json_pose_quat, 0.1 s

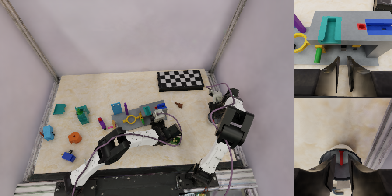R 342 -485 39, 36 10 -93, 16 -99 -5, 30. L 341 -111 52, 93 24 -26, 25 -97 1, 20. Camera -131 -43 983, 56 -3 -83, -6 -100 0
{"right": {"position": [0.342, -0.485, 0.039], "rotation": [0.038, -0.979, -0.076, -0.184], "gripper": 0.030}, "left": {"position": [0.341, -0.111, 0.052], "rotation": [0.075, -0.787, -0.103, -0.603], "gripper": 0.020}}

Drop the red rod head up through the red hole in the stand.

{"right": {"position": [0.341, -0.484, 0.039], "gripper": 0.000}, "left": {"rotation": [0.076, -0.787, -0.102, -0.603], "gripper": 0.019}}
